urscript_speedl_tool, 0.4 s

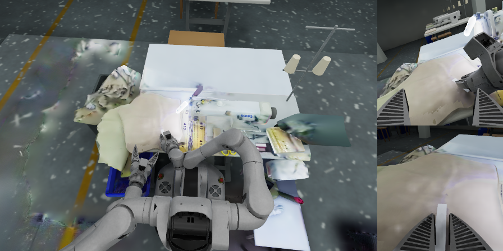R -139 1213 672, -31 57 76, 93 1 37, 24. L -216 1080 501, 6 36 93, 94 30 -17, 118. Camera 1257, 2 85 52, 100 -2 0

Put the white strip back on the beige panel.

speedl(in_tool([0.000, -0.002, -0.001, -0.01, 0.01, -0.02]), a=5) # right
rq_move(200) # right
speedl(in_tool([0.000, 0.000, 0.000, 0.00, 0.00, 0.00]), a=5) # left
rq_move(3) # left
